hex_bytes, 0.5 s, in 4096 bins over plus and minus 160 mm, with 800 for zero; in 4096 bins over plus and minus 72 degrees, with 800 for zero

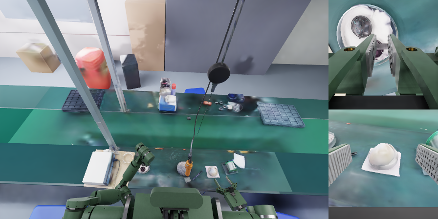R 418 1155 330, -21 42 88, 97 0 23, 82. L -129 1177 435, 2 100 6, 93 1 -37, 16. Camera 1249, 1 77 64, 100 -1 0

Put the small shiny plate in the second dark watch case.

8008008008008008000006687418EB8097FD700D76
